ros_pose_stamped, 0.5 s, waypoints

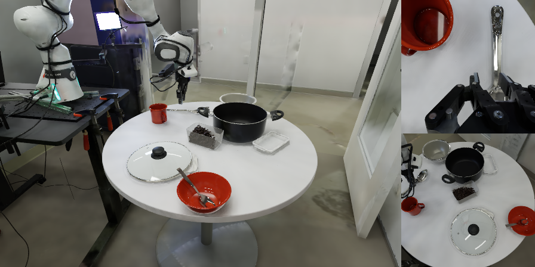R 517 198 86, -12 12 -99, 5 99 12, 36. Camera 838 -971 549, -16 86 -48, 98 19 0
pose: {position: {x: 0.5168, y: 0.1977, z: 0.0855}, orientation: {x: -0.022, y: -0.996, z: -0.060, w: 0.059}}
gripper: {position: 0.0360}

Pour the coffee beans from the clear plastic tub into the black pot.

pose: {position: {x: 0.5456, y: 0.1436, z: 0.1219}, orientation: {x: -0.056, y: -0.993, z: -0.071, w: 0.071}}
gripper: {position: 0.0358}
